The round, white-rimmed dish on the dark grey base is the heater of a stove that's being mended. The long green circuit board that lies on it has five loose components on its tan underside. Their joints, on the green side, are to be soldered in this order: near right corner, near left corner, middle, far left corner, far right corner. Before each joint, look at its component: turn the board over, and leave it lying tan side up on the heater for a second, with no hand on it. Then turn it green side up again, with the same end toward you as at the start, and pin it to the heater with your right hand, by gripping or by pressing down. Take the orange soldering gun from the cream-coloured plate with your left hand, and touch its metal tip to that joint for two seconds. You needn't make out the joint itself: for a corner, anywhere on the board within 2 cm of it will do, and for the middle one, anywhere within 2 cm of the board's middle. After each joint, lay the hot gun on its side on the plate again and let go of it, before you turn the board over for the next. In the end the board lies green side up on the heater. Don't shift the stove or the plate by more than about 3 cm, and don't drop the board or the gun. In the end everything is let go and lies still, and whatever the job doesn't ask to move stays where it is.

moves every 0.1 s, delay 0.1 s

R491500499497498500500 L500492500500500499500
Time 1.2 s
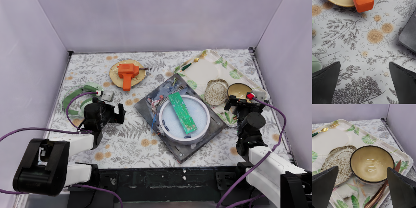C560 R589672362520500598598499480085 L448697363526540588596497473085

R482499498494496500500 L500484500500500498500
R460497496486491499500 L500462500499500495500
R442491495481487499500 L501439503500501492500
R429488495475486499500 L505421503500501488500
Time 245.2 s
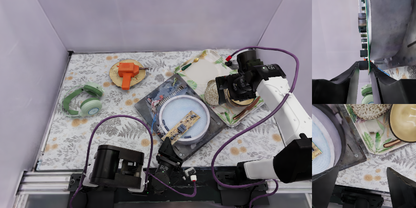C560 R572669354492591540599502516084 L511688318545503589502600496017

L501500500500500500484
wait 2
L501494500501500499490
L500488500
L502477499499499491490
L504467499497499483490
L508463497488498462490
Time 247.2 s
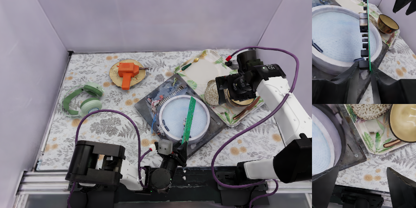C560 R572669354492591540599502516084 L524679314536498593573439471017

L516500497466497412490
L513503498471497425490
L509505498476497438490
L504507499483497457490
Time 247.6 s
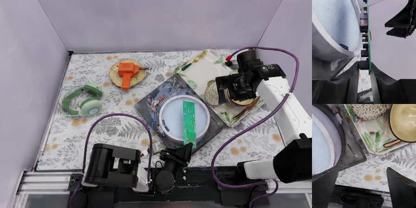C560 R572669354492591540599502516084 L529684313534502594519402495017

L500507500488497473490
L498505501492498484490
L498505500495498491490
L497504500497498495490
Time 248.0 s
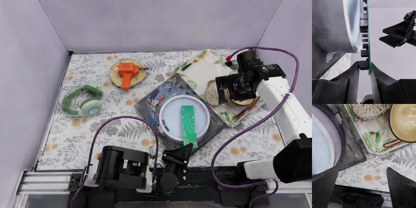C560 R572669354492591540599502516084 L529686313533504594498400505017

L498503500
L498501500
L498500500
L497500500
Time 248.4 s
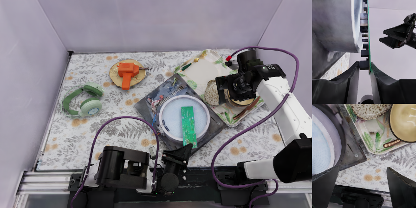C560 R572669354492591540599502516084 L529687313533504594495400506017

L497500500
L498500500
hold
hold
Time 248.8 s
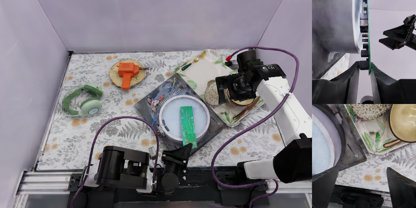C560 R572669354492591540599502516084 L529687313532504595495400506017

hold
hold
hold
hold
